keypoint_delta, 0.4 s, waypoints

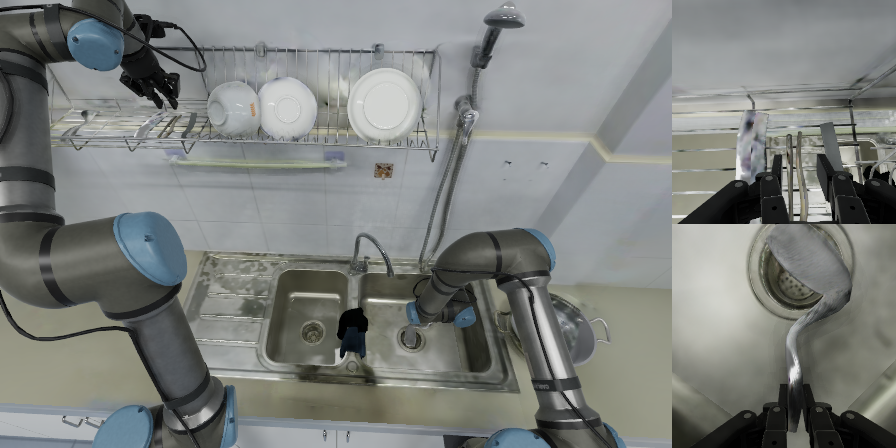R 416 1321 653, 0 100 -1, -60 1 80, 16. L -432 440 807, 2 95 33, 100 0 -7, 35. Camera 1162, 0 75 67, 100 0 0

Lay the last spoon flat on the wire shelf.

R500493500491501514509500489 L499493500496500501505500500
